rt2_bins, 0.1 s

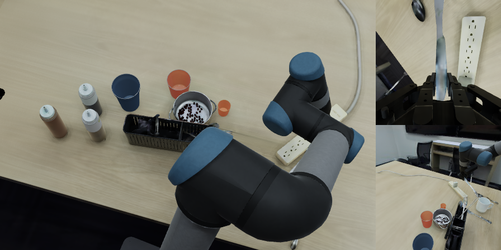R 593 -74 154, -1 -39 -92, 44 83 -35, 18. Camera -26 52 1360, 36 17 -92, 42 -91 0

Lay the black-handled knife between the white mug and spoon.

0 113 129 114 142 140 140 255
